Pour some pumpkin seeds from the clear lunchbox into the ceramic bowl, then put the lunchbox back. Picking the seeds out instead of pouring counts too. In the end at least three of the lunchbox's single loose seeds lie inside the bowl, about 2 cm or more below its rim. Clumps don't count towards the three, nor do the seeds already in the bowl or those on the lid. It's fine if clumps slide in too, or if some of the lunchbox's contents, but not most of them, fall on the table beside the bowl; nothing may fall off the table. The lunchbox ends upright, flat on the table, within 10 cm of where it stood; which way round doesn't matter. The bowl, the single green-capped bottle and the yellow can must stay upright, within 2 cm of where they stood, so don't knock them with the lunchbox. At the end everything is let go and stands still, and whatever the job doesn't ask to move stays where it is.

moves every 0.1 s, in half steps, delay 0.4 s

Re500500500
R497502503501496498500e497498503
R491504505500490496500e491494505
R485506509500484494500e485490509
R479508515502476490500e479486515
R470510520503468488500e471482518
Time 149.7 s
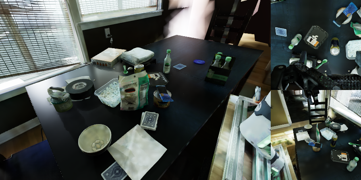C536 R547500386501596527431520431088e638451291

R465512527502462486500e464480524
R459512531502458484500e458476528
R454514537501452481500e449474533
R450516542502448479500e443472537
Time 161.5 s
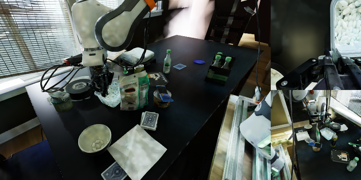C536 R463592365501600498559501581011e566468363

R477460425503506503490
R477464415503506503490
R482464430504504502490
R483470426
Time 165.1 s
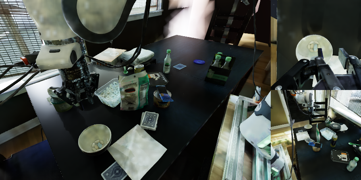C536 R457575331499600501562499579035e565460347

R499494502
hold
hold
R498504499
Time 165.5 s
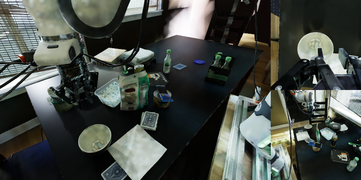C536 R457573330500600500561500580035e565459347

R498504499
R498504499
R498504499
R498504499
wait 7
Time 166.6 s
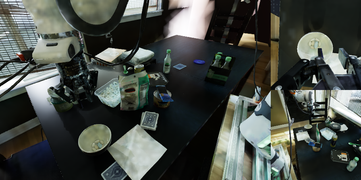C536 R457572330500600500560500580035e566459346

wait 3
R497504527499498502500e502504512
R498518594499496502500e503512534
R503536685499490502500e510524565
R518556770497486501500e519538595
R516550717497488503500e516536582
R530558725496486505500e521542589
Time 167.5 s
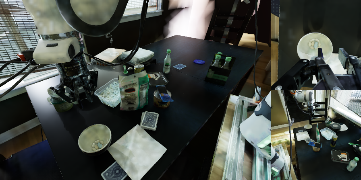C536 R457573331500600500560500580035e566459347

R536556699498484506500e523540581
R534544662502484505500e521532563
R519528601502488505500e515522541
R501512544502490505500
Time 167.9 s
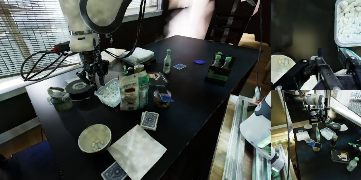C536 R461579365502600500558499581035e568462356

R491502507502492505500
R488496497505494504500
R490496498505494504500
R491496501505494504500
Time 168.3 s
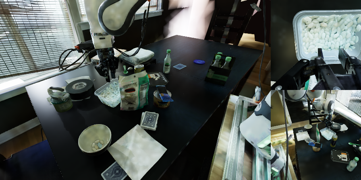C536 R468586389502600498555501584035e571467366

R495498502
hold
hold
R504502500
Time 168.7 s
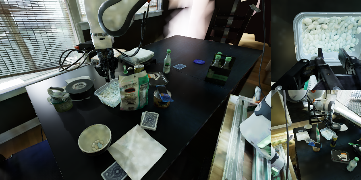C536 R467586389501600499553501585035e570468366

R504502500
R505502498
R505502498
R505500498
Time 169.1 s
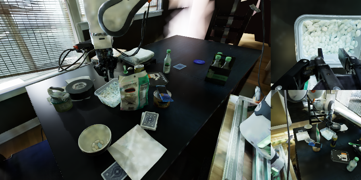C536 R466585390500600500552500586035e570468366

hold
hold
hold
hold
hold
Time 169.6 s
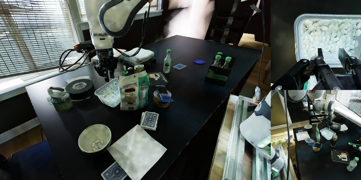C536 R466586389500600500552500586035e571467366

R502528501500500500490
R502558501500500500490
R502578501500502500492
R499592502
R496592500e478556538
R492582499e478556536
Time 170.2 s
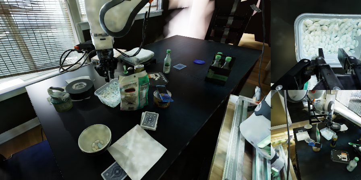C536 R466587389500600500551500586028e571468367

R489568500500506500500
R487552501498506499500
R485540505500508500500
R484532508500508500500
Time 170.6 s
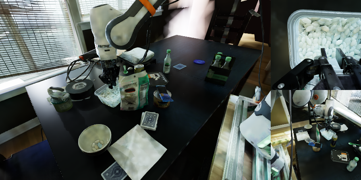C536 R468598389500600500549500587024e569472370

R484530508502508501500e490534520
R485530511502508501500e490534520
R485524509500508500500
R486518507497508501500
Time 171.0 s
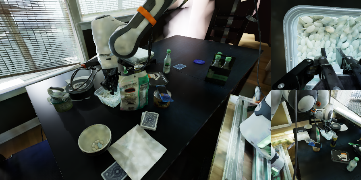C536 R469606388500600499549501587024e568477373

R484512506499508502500
R485510505500508500500
R487508505500508500500
R488508504500508500500
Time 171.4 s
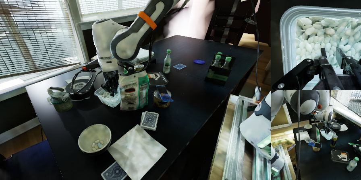C536 R468608389500600500549500587024e567479375

R490512504
R492516503e498524514
R496516500e498522514
R498514499
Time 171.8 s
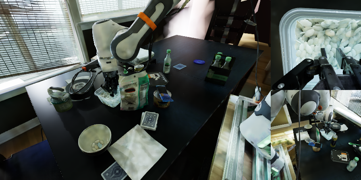C536 R468609389499600500550501587024e567480375

R504510502499500497476
R506508500500500496476
R509508499500500496478
R512508498500500496488
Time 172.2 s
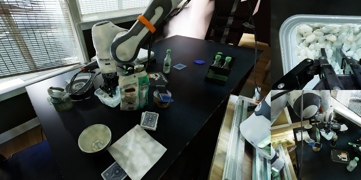C536 R466611389498600500552501586024e567482377

R511508500500500496490
R511508500500500496490
R511508500500500496490
R511508500
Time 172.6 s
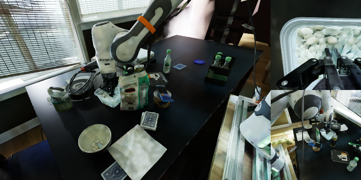C536 R465611389497600500552501586010e567483377

R511508500
R509508499
R507508499
R507508499
R505508498
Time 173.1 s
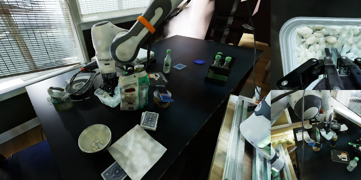C536 R466611389498600500552501586010e567483377

R505508498
R505508498
R505508498
R505508498
R505508498
R505508498
R505508498
R505484498
R505460498
R479428487
R450394475
R438394452500504500490
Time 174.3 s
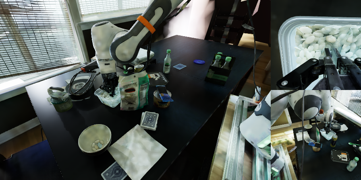C536 R466611389499600500552500586010e567483378

R437404433500508500490
R444422420500510500490
R458442409502516501490
R471454403502520501490
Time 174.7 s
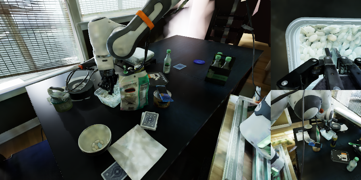C536 R464605388500600499552500586010e567483377

R481460401502522501490
R492464425502516501490
R501466425502518501490
R505466420502522501490
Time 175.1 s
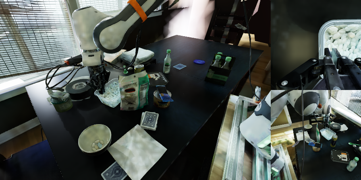C536 R456597377500600499556501583010e564481373

R506466407502526501490
R506466424501520503490
R503466419501518503490
R504468417500520504490
